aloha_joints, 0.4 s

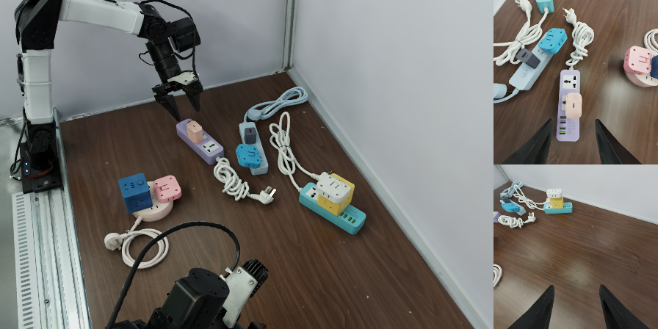R joints 25 63 48 -26 0 0, 305 -256 189, 68 32 -66, 42 -91 0, 61. L joints 7 105 78 -55 35 74, 373 347 107, 18 -55 -81, -94 -34 2, 58. Camera 185 -572 896, 24 64 -73, 94 -35 0
[0.117, 1.827, 1.366, -0.968, 0.605, 1.297, 0.62, 0.445, 1.101, 0.842, -0.454, -0.002, 0.005, 0.65]

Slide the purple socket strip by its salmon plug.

[0.079, 1.868, 1.277, -0.794, 0.613, 1.249, 0.61, 0.445, 1.101, 0.842, -0.454, -0.002, 0.005, 0.64]
